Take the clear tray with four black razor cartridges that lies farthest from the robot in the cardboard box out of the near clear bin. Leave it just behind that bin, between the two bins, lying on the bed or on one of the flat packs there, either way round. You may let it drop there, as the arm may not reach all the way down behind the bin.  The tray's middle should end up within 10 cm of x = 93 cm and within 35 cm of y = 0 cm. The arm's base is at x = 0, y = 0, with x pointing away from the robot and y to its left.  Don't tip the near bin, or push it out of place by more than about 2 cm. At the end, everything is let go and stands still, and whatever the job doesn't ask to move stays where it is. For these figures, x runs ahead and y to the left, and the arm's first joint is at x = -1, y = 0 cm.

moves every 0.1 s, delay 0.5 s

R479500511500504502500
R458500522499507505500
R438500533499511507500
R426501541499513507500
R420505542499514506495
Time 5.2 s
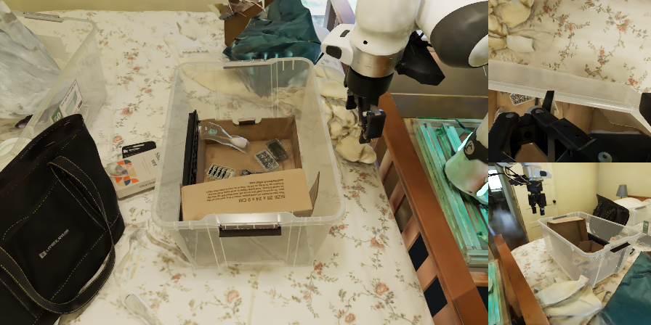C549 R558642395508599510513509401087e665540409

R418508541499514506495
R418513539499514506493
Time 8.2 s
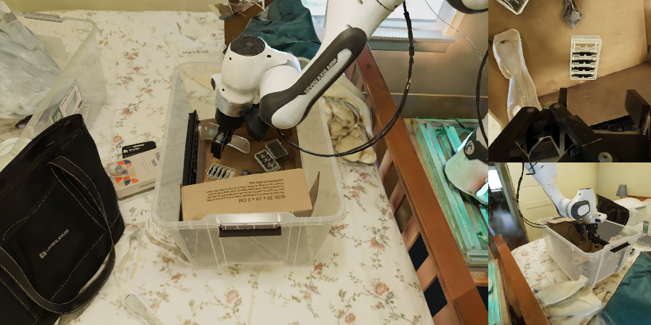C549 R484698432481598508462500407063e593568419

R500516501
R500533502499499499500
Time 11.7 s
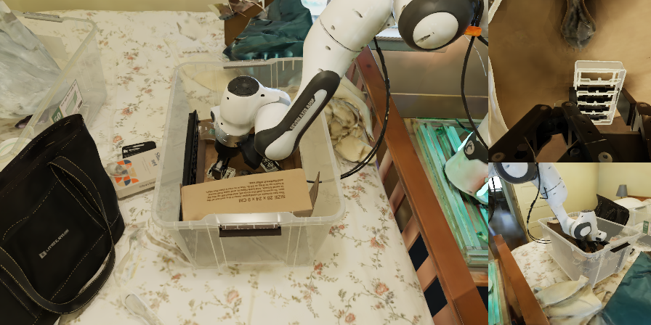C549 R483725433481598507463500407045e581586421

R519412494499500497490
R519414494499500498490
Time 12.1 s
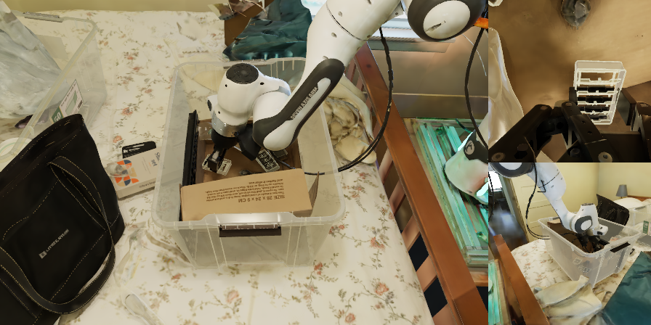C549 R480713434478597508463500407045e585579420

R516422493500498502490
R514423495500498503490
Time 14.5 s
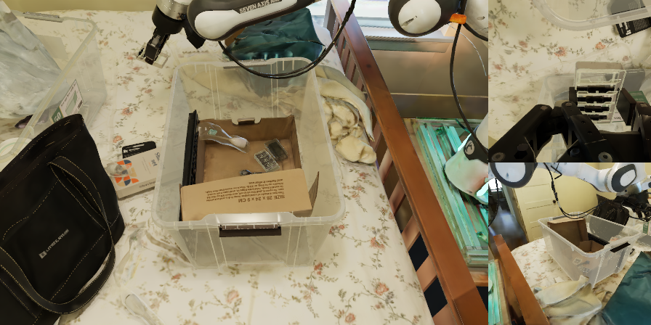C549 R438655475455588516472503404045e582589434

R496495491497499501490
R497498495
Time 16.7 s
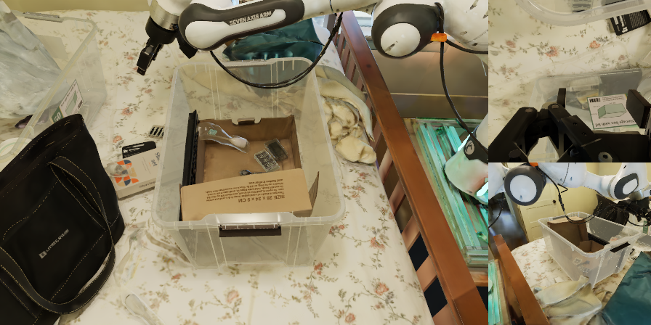C549 R433660474453588513473500404065e579600434

hold
hold
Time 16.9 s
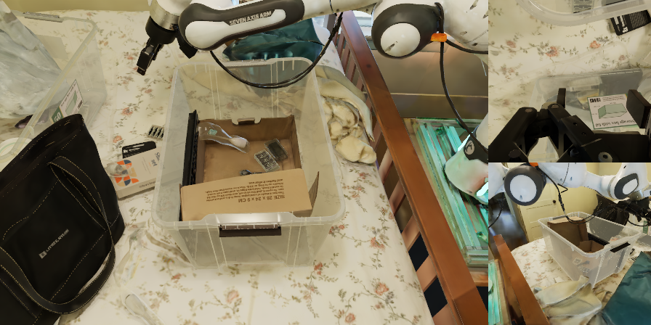C549 R433660474453588513473500404065e579600434

R510480498499500497522
R519459495499500494522
R534443491498500491519
R546433487497500488510
R552439485497500488500
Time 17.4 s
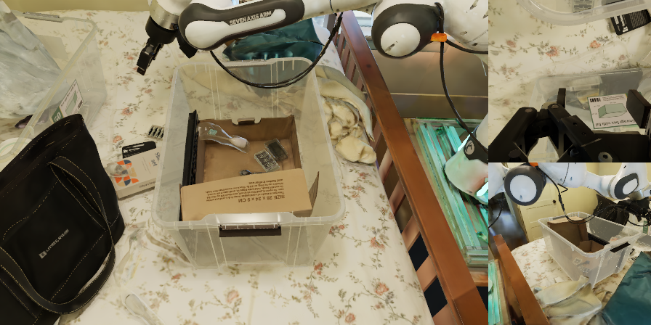C549 R433660474453588513473500404065e579600434

R556450484497500488500
R545472487497500490500
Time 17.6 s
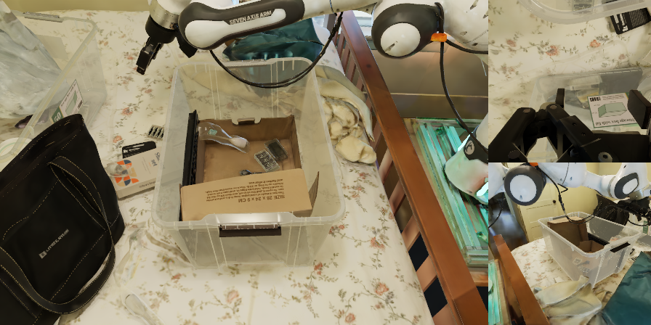C549 R433658474453588513473500404072e579599434

R534490491498500492500
R524502494499500494500
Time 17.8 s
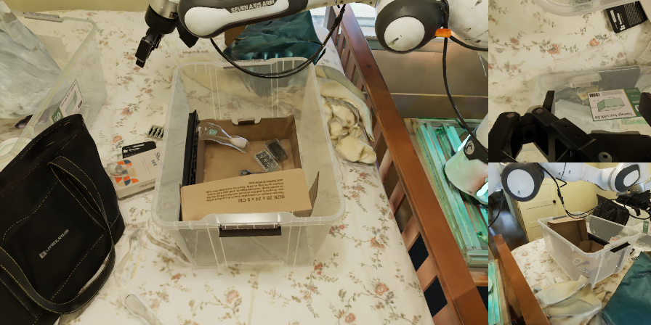C549 R435650474456589512473500404086e580595434

R517508496499500496500
R514508497499500497500
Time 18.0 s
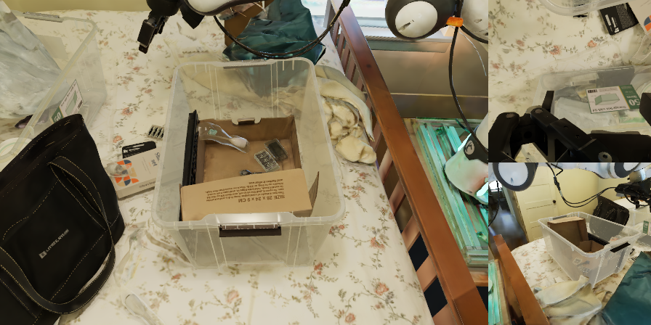C549 R440639472459591511473500404087e583588433

R512504498
R510501498
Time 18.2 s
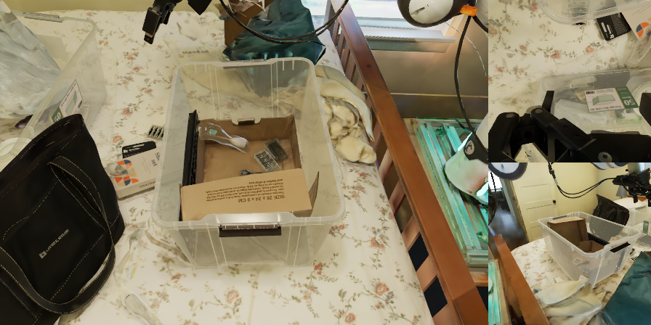C549 R445633471462592510473500404087e586581432

R508500498
R505501498
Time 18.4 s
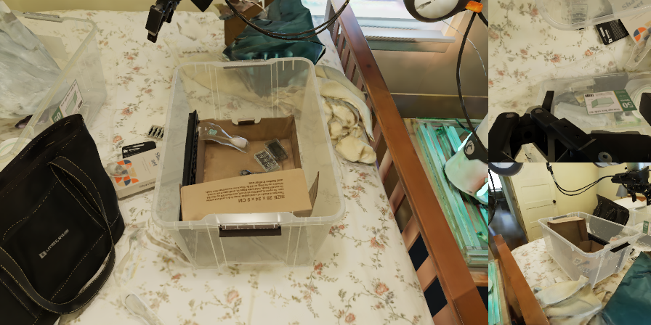C549 R447633470463593510473500404087e587579432

R502502499
R499503499
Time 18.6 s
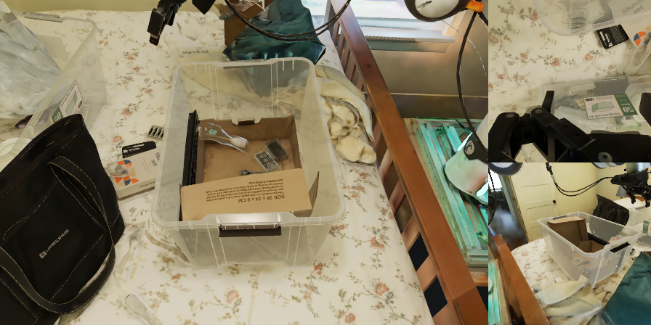C549 R447635470464593510473500404087e587579432

R498502500
R497501500
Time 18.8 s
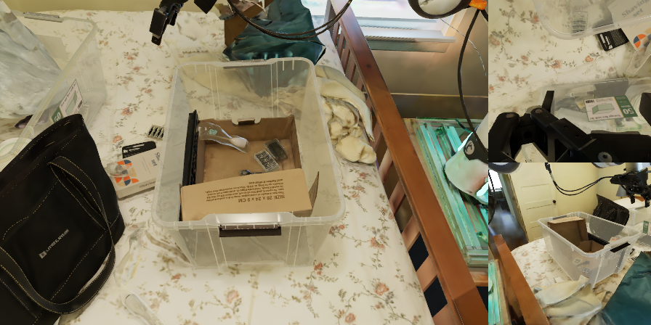C549 R449634470465593510473500404087e588577432

R497500500
R497500500
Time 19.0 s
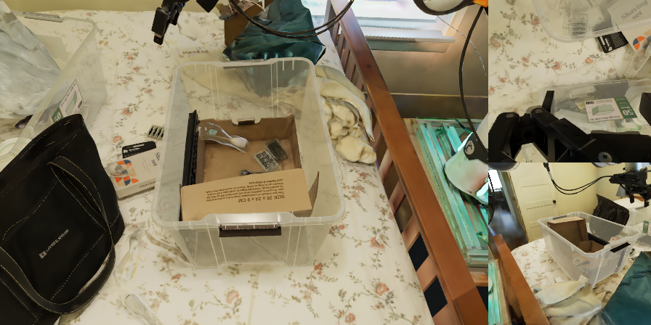C549 R450634469466593510473500404087e589576432

R497500500
R497500500
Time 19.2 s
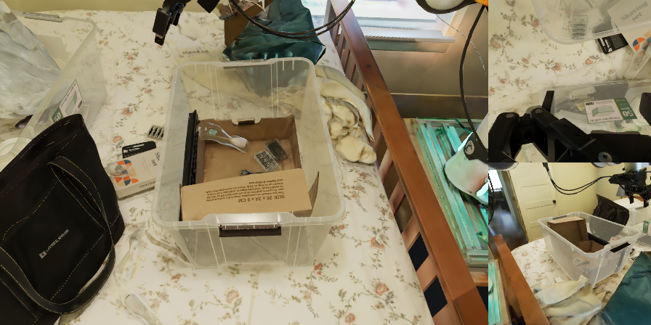C549 R451634469466594509473500404087e589575432

R497500500
R497500500
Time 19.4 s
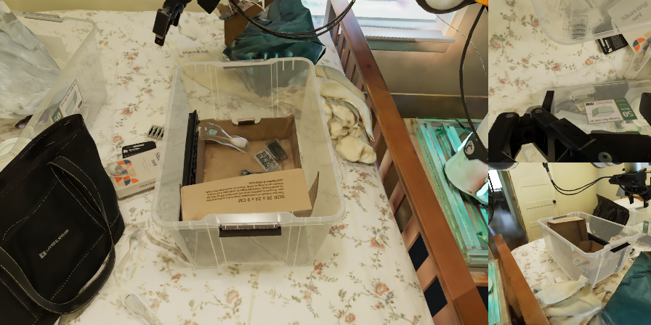C549 R451635469466594509473500404087e589575432

R497500501
R497500501
R498500501
R498501501
R498502500
R499502500
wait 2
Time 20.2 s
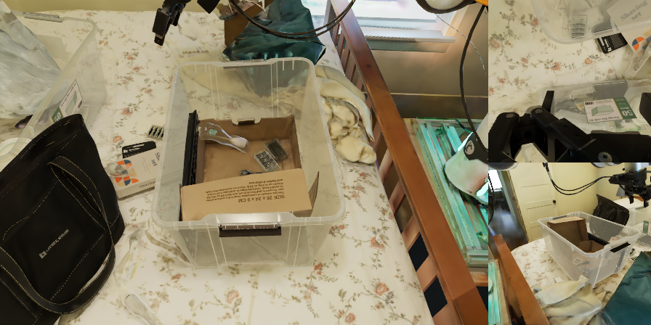C549 R450634469466593509473500404087e589575432

hold
hold
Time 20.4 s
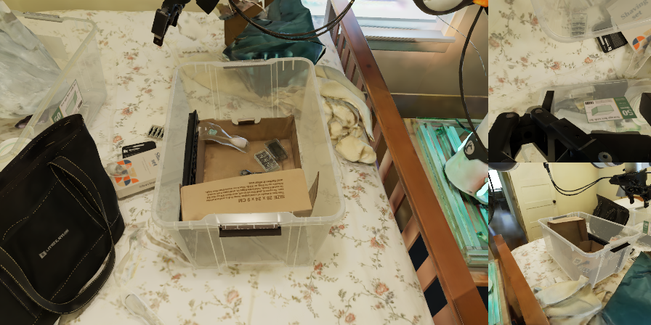C549 R450635469465593509473500404087e589576432

done
